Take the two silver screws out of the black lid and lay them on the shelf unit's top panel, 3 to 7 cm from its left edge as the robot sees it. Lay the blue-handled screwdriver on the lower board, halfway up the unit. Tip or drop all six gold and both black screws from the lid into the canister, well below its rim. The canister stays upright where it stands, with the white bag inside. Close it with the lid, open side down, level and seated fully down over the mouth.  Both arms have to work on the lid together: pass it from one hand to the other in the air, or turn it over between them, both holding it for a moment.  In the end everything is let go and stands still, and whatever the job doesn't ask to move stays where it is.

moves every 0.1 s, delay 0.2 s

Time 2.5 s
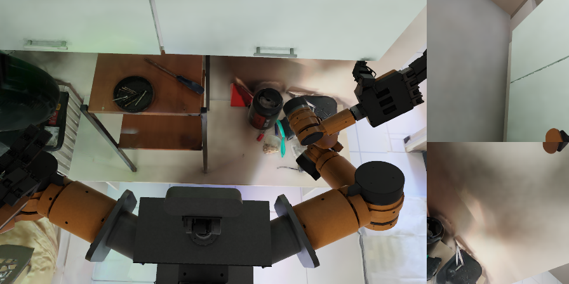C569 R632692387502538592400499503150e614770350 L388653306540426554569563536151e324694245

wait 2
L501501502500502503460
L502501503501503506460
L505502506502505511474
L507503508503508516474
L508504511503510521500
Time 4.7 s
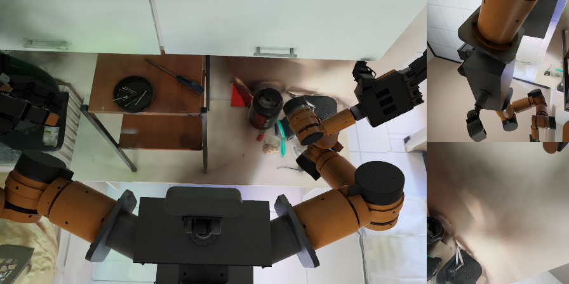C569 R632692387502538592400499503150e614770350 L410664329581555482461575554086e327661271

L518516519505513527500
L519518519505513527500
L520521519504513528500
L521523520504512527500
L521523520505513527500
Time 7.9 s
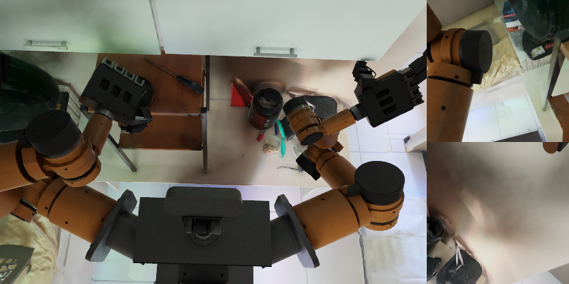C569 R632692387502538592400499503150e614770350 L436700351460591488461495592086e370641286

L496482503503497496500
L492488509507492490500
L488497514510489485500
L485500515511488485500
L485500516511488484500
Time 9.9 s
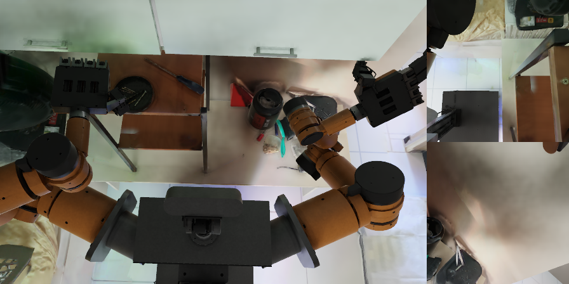C569 R632692387502538592400499503150e614770350 L427700362502600506436497577023e366646271

L502507503
L502506504
L501505503
L500503501
hold
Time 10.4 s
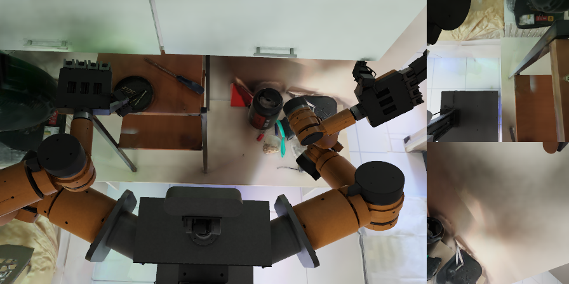C569 R632692387502538592400499503150e614770350 L428703364502600506436496577022e368646271

hold
hold
L500500500499500500485
L500500500499500500485
hold
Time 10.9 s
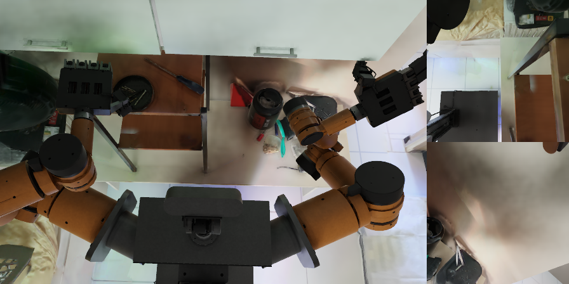C569 R632692387502538592400499503150e614770350 L428704364502600506436496577013e369646271

L500500500500500500505
hold
hold
hold
hold
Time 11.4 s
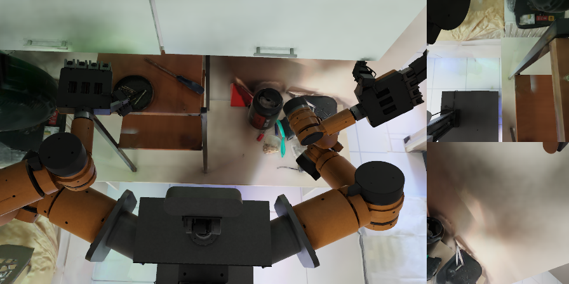C569 R632692387502538592400499503150e614770350 L428704364502600506436497577004e369646271

hold
L500496499
L500491499
L498484499500496500500
L496479499500493500500
L491488503500484501500
L485497507499476502500
L484499509499473503500
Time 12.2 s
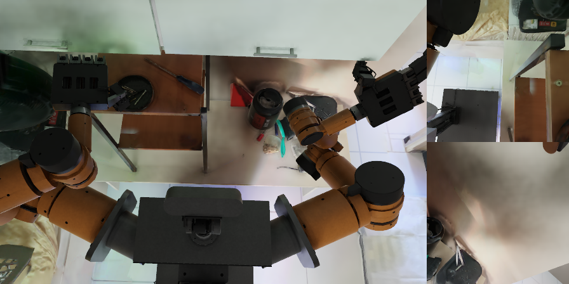C569 R632692387502538592400499503150e614770350 L425697364500600506429496570004e372646272

L483500509499472503500
L485506509499475502500
L487512508499478502500
L493517506499489502500e519500527
L499522504e504497520
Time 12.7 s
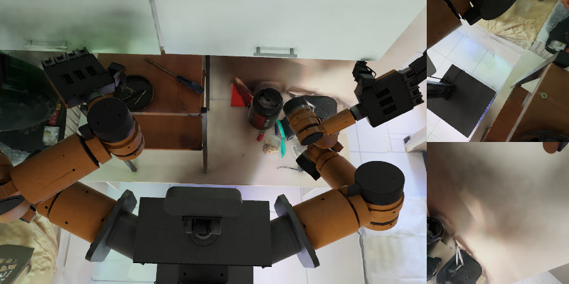C569 R632692387502538592400499503150e614770350 L416698368494600502404494527004e397647280

L500517501
L500509500
L500504500
Le499498506
Le499498506
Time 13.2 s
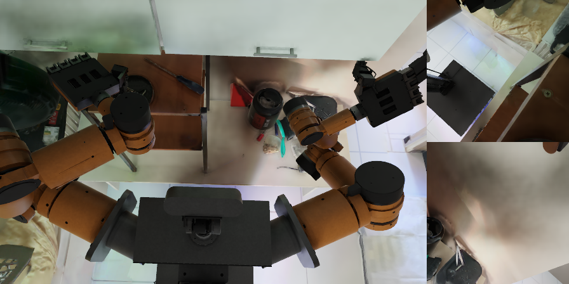C569 R632692387502538592400499503150e614770350 L415705370493600502403493522004e403647287

hold
hold
hold
L500498499500500500540
L500494499500500500540
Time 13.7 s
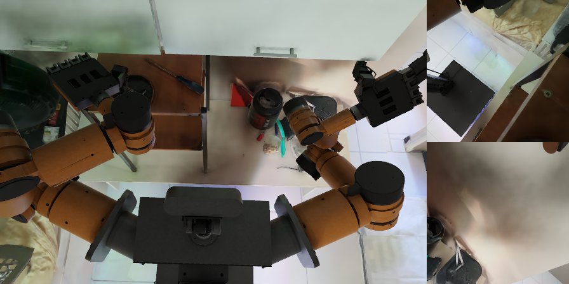C569 R632692387502538592400499503150e614770350 L415705370493600501403493522004e402647288

L500489493500500500540
L500485486500500500540e490496500
L501486488500500499521e490495502
L501489492
L514487490500508500500
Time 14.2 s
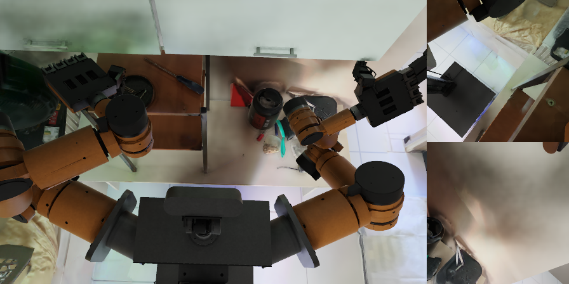C569 R632692387502538592400499503150e614770350 L415701366493600501403492521081e400646288

L528486487500517500500
L536490489499523500500
L540494492499526500500e476494495
L540495492499526499500e476493501
L541495492499526500500
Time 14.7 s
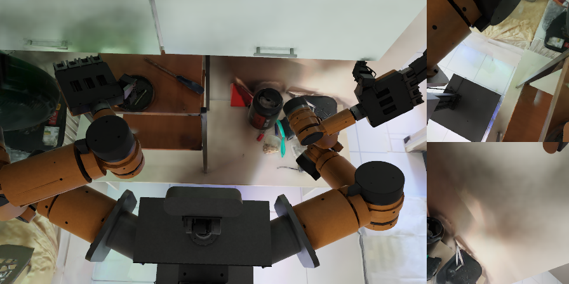C569 R632692387502538592400499503150e614770350 L428695360493600502413493548085e392644282

L538495493499523500500
L535496493498522499500
L524497496499516500500
L513498498500509500500
L506500499500504500500e497501496
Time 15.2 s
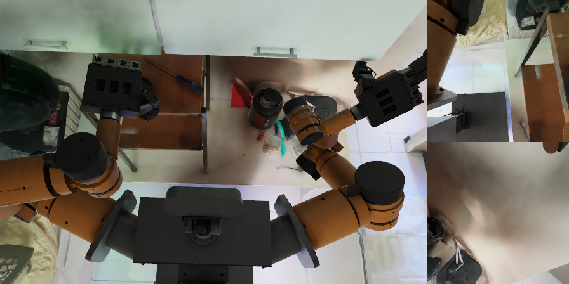C569 R632692387502538592400499503150e614770350 L448692355494600502443495582085e380642284

L501500500e500501495
hold
hold
hold
L501504500
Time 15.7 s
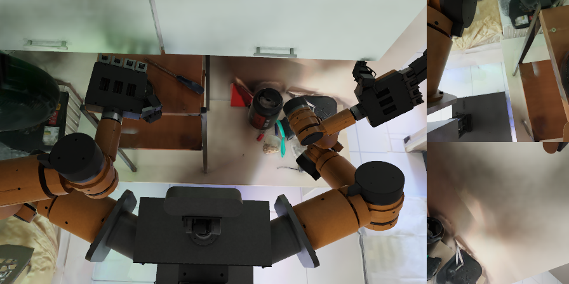C569 R632692387502538592400499503150e614770350 L451692355494600503448494585085e379642283

L501508500
L501515500
L503521500
L502518500
L501513500
L500509500
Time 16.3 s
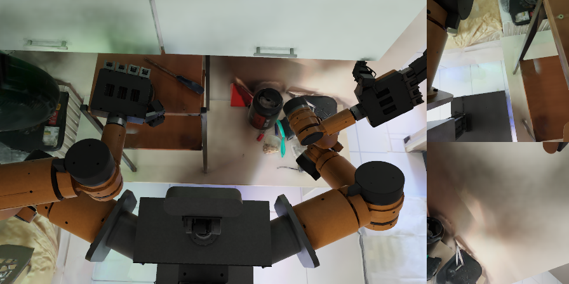C569 R632692387502538592400499503150e614770350 L452699355494600503447495585085e381642283

L500507500
L500503500497500501500
L500498501494500503500
L501496502493500504500
L501497501492500504500
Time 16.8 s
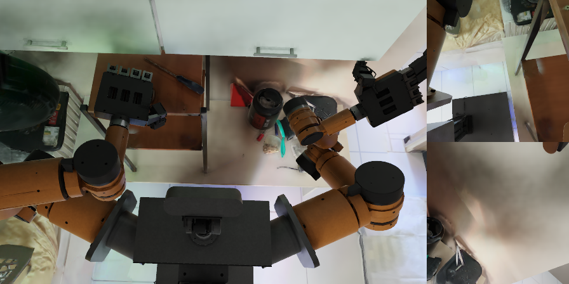C569 R632692387502538592400499503150e614770350 L452703355492600500448496585085e383642284

L501498501492500504500
L502497502493500503500
L502499501496500501500e503500502
Le502501495
hold
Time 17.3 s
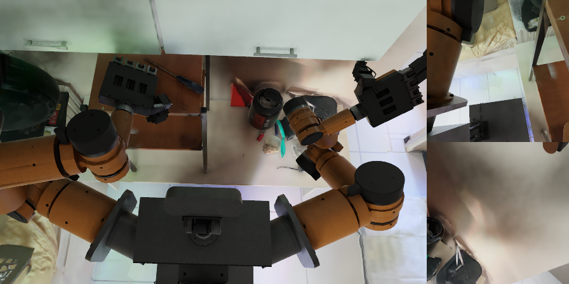C569 R632692387502538592400499503150e614770350 L452701355484598487448503585085e384641292

hold
hold
L498500498
L496500496
L495500494
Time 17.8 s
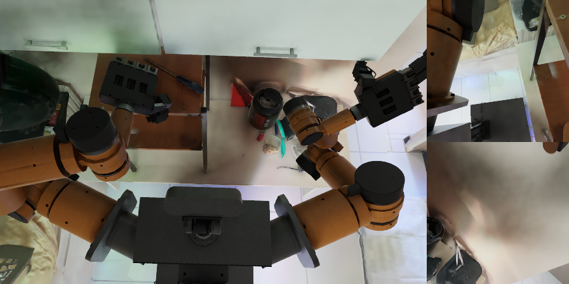C569 R632692387502538592400499503150e614770350 L452701355484598486448504585085e384641291

L495500494
L494500493
L494500492
L494500492501500501500e496502488
L493500492e497502486
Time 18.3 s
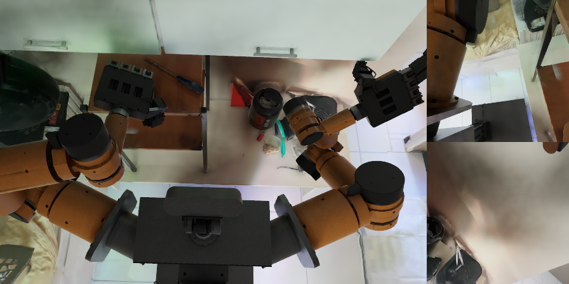C569 R632692387502538592400499503150e614770350 L450701352484598486448504585085e381641289

L493500492501500502500
L493500492
L494501492501500501500
L494501492501501502500
L494500493
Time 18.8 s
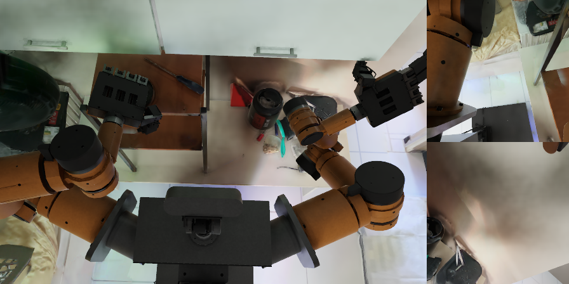C569 R632692387502538592400499503150e614770350 L445701348482598488448501585085e378641284

L494500493
L495500494e496503489
L496500496e497503489
L498496498
L500492499
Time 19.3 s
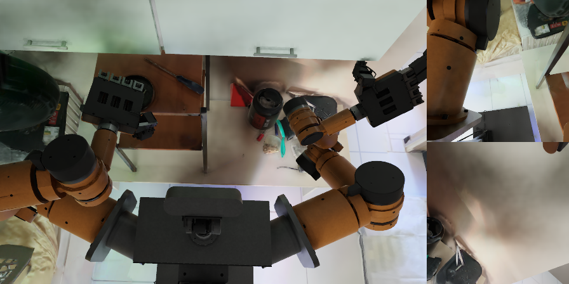C569 R632692387502538592400499503150e614770350 L442702344480597488449500586085e375642280

L499486502503497499500
L497480504505495498500
L492485510509489496500
L488492515514484493500
L488494514514485494500
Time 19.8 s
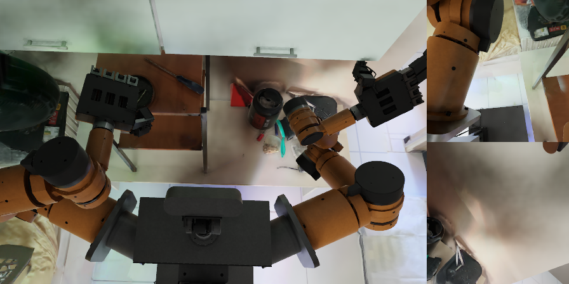C569 R632692387502538592400499503150e614770350 L441695345483598493442496582085e376643277

L490496512512486496500
L493498508508491497500
L496499505504495498500
L498499502502497499500
hold
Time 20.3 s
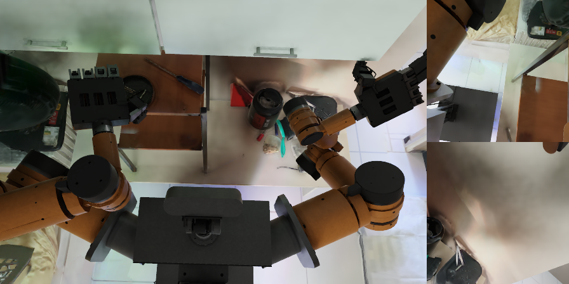C569 R632692387502538592400499503150e614770350 L436693352494599511424489564085e386648268

Le500498504
Le499498505
hold
hold
hold
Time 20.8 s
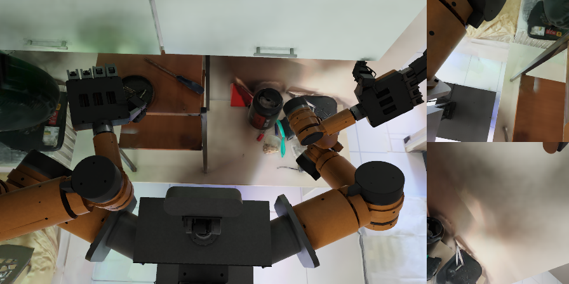C569 R632692387502538592400499503150e614770350 L436692352494599512423488563085e386648268

L503499501499503501476
L506498502499507501476
L510496503498512500500
L514494504496516500500
L511496504497513500500
L507498502498508500500
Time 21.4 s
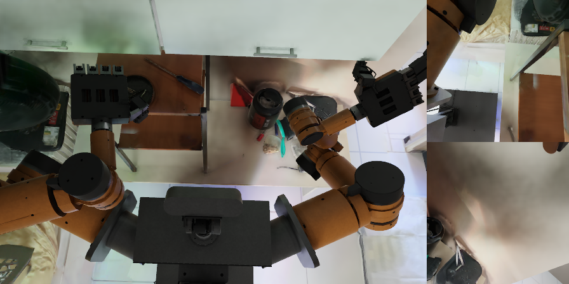C569 R632692387502538592400499503150e614770350 L440691353494599510433489574062e381646271

L503498501499503500500
hold
hold
hold
L503500501499503500525
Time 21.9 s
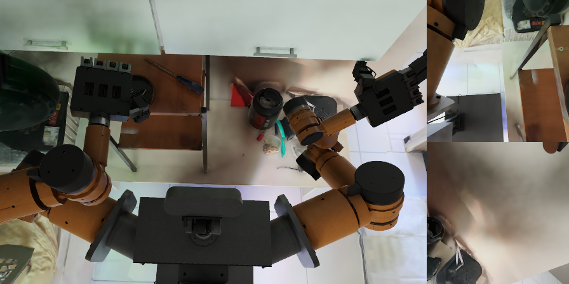C569 R632692387502538592400499503150e614770350 L442690354495600508441491580062e375644274

L505500501499505500525
L509500503498510501506
L513500504497515501500
L511505503497513500500
L509509503497510500500
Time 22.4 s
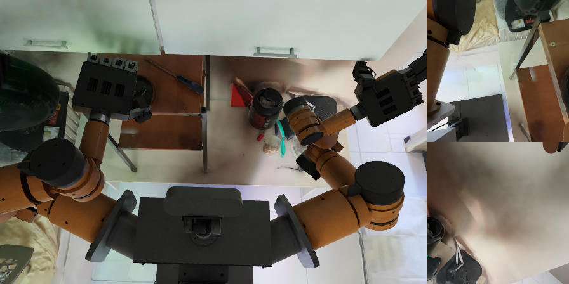C569 R632692387502538592400499503150e614770350 L446690355495600506452492587086e371643277

L504510502498505500500
L500510501
L500506500
hold
hold
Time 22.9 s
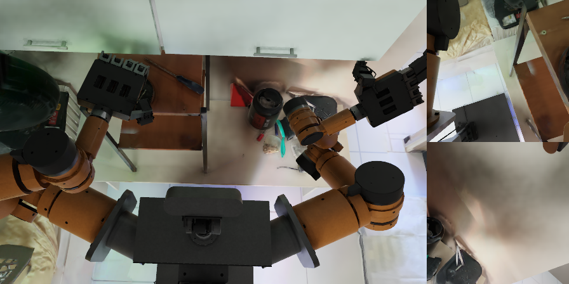C569 R632692387502538592400499503150e614770350 L449695356495600503463495593086e366642282

hold
L499505500
L499511500
L499516499
L499518499
L499514500
